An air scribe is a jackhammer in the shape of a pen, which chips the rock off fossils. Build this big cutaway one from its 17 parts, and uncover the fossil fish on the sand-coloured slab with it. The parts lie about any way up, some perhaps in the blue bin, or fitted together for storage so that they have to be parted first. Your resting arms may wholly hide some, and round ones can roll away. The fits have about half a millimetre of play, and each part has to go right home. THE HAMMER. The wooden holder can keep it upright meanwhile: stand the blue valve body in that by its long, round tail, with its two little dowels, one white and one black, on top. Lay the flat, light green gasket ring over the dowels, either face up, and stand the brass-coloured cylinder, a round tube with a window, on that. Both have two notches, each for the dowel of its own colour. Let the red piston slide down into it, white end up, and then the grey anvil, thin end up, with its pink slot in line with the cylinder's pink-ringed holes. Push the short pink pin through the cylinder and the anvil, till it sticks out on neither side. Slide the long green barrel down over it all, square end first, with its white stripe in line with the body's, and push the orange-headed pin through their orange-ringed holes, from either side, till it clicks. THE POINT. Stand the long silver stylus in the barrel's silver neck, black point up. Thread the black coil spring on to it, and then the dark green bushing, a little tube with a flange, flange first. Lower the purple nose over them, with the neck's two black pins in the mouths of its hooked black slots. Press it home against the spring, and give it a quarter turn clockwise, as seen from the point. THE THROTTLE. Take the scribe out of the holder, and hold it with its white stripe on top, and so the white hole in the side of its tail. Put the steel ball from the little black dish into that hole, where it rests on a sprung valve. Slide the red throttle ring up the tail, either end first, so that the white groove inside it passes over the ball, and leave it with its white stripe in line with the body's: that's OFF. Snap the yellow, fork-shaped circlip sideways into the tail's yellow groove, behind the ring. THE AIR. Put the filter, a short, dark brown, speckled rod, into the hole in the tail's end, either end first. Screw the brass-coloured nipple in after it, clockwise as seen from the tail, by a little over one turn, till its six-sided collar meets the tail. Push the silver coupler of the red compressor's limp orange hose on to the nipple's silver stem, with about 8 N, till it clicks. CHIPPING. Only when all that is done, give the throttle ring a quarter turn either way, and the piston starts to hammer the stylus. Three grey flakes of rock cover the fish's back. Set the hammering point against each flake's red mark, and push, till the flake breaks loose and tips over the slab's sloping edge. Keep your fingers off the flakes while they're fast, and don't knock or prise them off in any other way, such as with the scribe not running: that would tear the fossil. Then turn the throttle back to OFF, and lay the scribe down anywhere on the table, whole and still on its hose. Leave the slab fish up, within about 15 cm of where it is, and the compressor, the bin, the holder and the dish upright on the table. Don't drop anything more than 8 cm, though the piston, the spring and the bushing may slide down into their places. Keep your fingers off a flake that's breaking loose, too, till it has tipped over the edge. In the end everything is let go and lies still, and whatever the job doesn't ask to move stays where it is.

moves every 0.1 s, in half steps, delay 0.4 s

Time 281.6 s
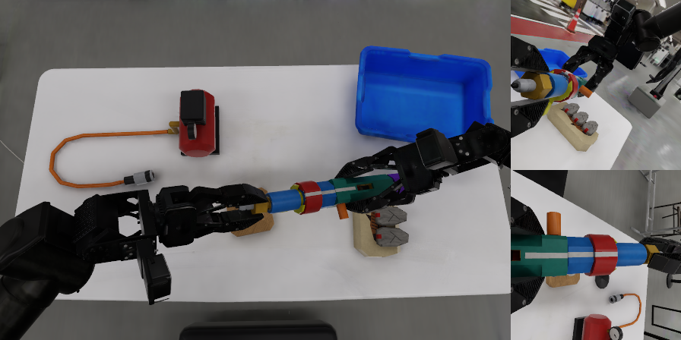C575 R535664282422561484480500598046e591570237 L499646274592534519478584451032e391628197

L500500504577528517490e511506509
L500496504573526515490e508506501
L502496502575528513490
L502498500579528517490
L502498498577528517490
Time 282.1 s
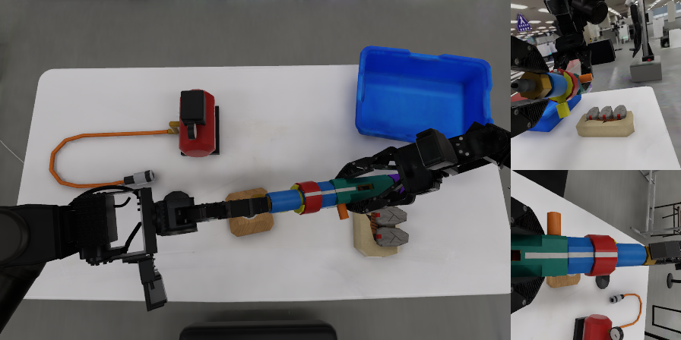C575 R536664281422561484480501598046e591570237 L499647274592535519462590521032e392627202

L504500494573528515490
L504502494539516507490
L503502492508504501490
hold
hold
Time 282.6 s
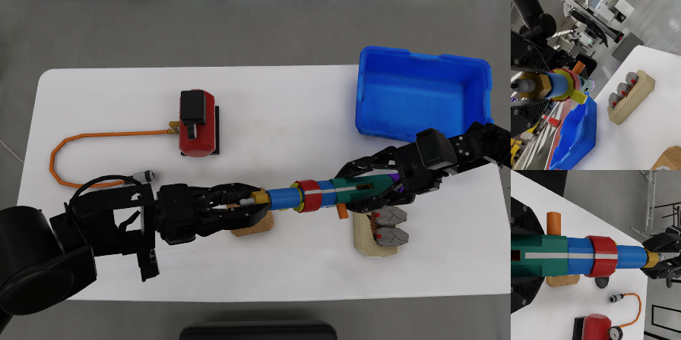C575 R535664282422561484480500598046e591570237 L499647275592535520465545582032e391626201

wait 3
L502500498535514508490
L502500498571528515490
L504502494579532517490
L502504494579532517490
L502506496575528515490
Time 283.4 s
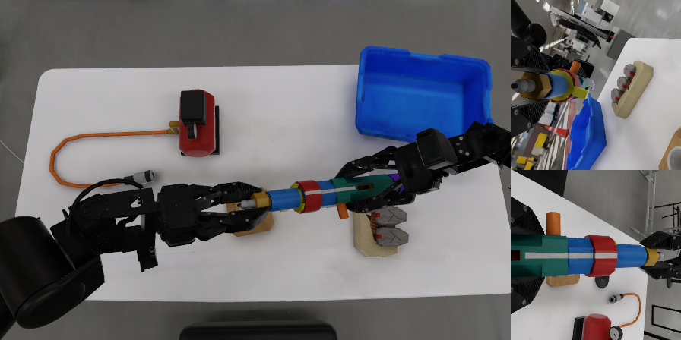C575 R535664282422561484480500598046e591570237 L499647275592534520469531590032e389625199

L500506498569526515490
L500506498551520513490
L500504500537514508490
L500502502518508505490
Le497490508
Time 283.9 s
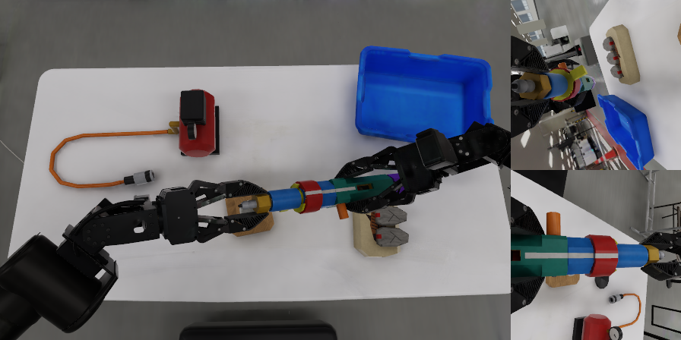C575 R535664282422561484480500598046e591570237 L500647275592534520495459591032e386623196

Le496492506
hold
hold
L500500500500500500514
L500498500500500500513
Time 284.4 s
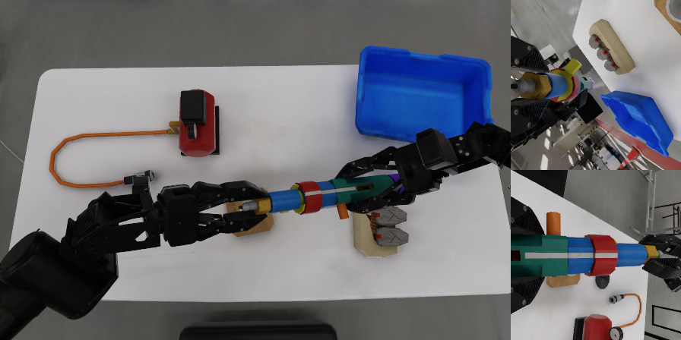C575 R536664281422561484480500598046e591570237 L500647275592534519506440580031e386622197

L500498500500500500510
R504502500
R504502500
R504502500
hold
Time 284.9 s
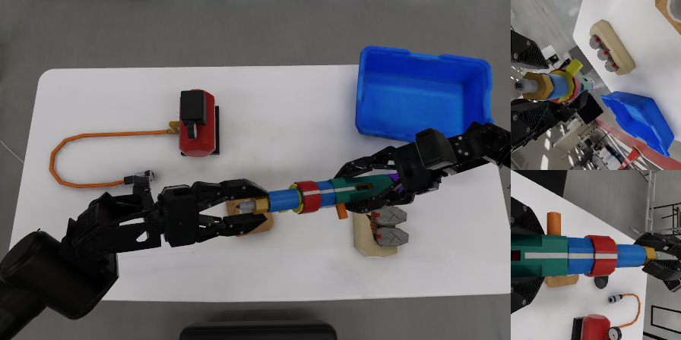C575 R535664282422561484480500598046e591570237 L500647274592534519506440580041e386622197

L498500502488494497500
L498500502474490494500
L498502498443478488500
L498502498417468483500
L502500496413468482500
L502496498417468481500
L500496502413466482500
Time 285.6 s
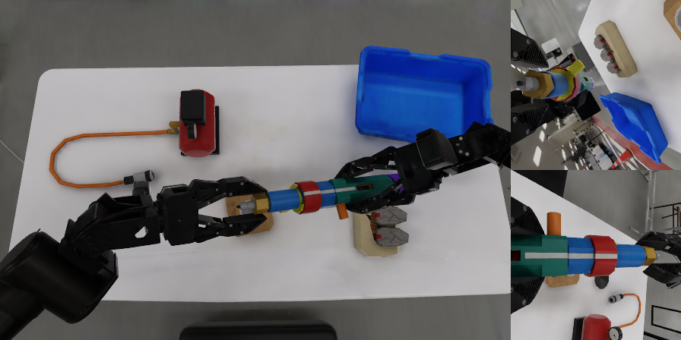C575 R535664281422561484480500598046e591570237 L500647275592534519498454589043e386622197

L500494504406466480500
L498492506411466482500
L497494508417466481500
L497496508415466482500
L498504504411466482500
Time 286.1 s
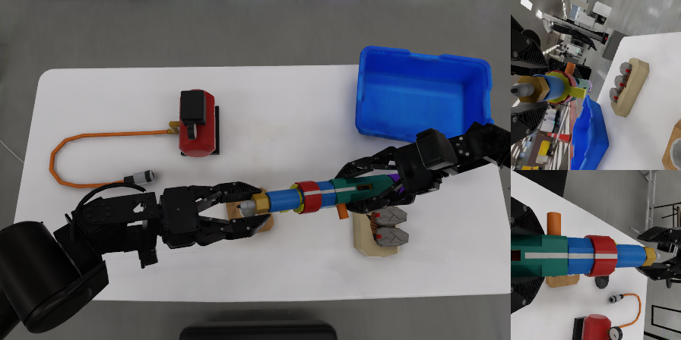C575 R535664281422561484480500598046e591570237 L500648273592535519468537587043e389625199

L498506504433474486500
L500510500455484491500
L500508498480494495476
L498508498494498500476
L500506498500500500482
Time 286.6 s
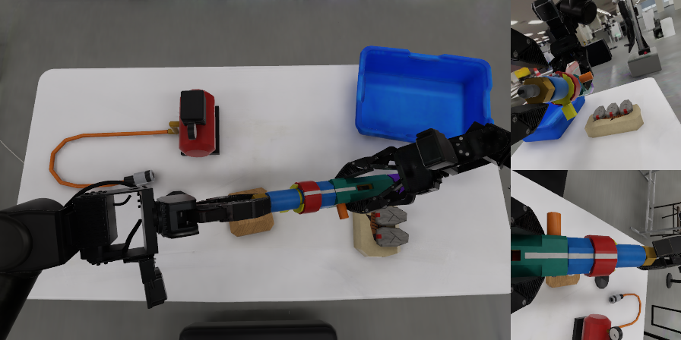C575 R535664281422561484480500598046e591570237 L500646275592535519461589524043e396630202

L502502498500500500490
L500504498500500500490
L500502500500500500490
hold
hold
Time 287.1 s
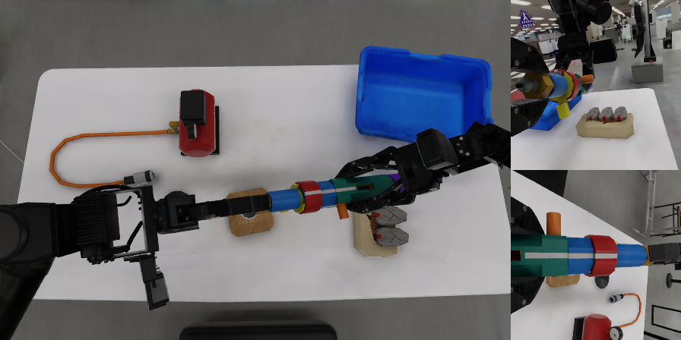C575 R536664282422561484480500598046e591570237 L500647274592535519463592510029e396631202

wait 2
L502500498510504503490
L502500498522508505490
L502498500549520509490
L504498500571528513490
L502496500575528515490
L502496498573526515490
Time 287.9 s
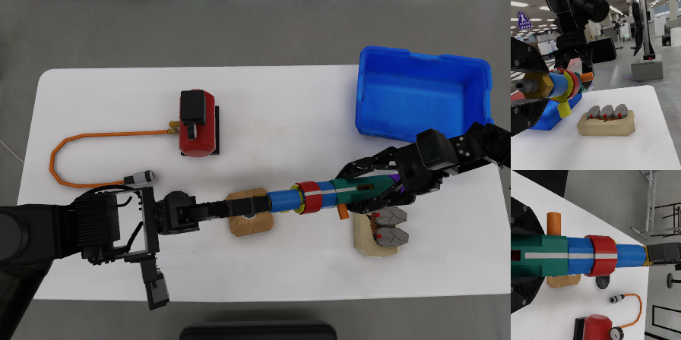C575 R536664281422561484480500598046e591570237 L500647274592535519462591515029e396631202

L502498496571526515490
L504498494571528515490
L504498494559524512490
L504500494545518509490
L502500496537514508490
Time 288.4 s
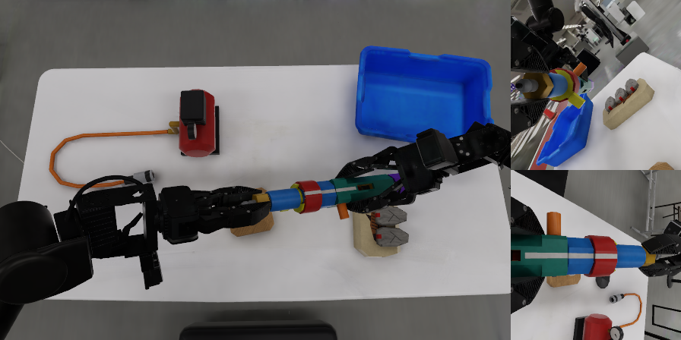C575 R536664282422561484480500598046e592570237 L500647275592534520464552578029e393629201

L502502496533514508490
L502500496534514506490
L502500496534514506490
L502502494524510504490
L502502496518506505490
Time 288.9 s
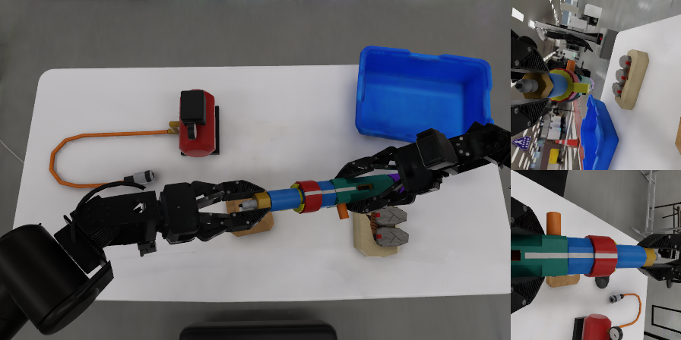C575 R536664282422561484480500598046e591570237 L500647275592535519475513596029e389626198

L502502496508504501490
L502500496
hold
hold
hold
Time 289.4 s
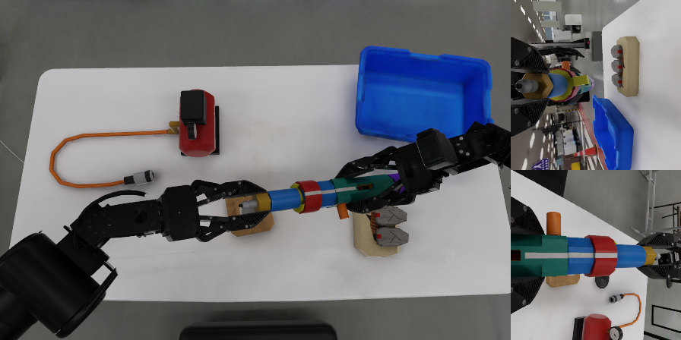C575 R536664282422561484480500598046e591570237 L500647275592535520483489598029e387625197

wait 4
L502500498500500500515
L502500498500500500515
L500500500500500500512
L496502504500500502505
L498500502
L498500502
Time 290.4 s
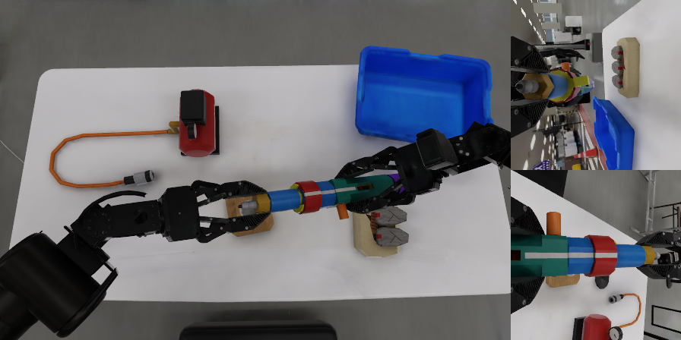C575 R535664281422561484480500598046e591570237 L500647274592534519484489598035e387625197

hold
hold
L498500502484492497500
L498500502467486492500
L500496500439476486500
